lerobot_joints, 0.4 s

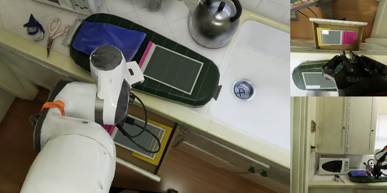R joints 6 -10 0 -154 5 144 16, 398 48 115, -3 5 -100, 25 97 4, 25. Camera 171 -82 997, 28 3 -96, 12 -99 0
{"j1.pos": 6.1, "j2.pos": -10.1, "j3.pos": -0.3, "j4.pos": -154.3, "j5.pos": 4.7, "j6.pos": 143.7, "j7.pos": 15.8, "grip.pos": 28}

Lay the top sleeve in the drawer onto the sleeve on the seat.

{"j1.pos": 8.4, "j2.pos": -8.8, "j3.pos": 2.4, "j4.pos": -162.7, "j5.pos": 5.8, "j6.pos": 154.8, "j7.pos": 19.8, "grip.pos": 28}
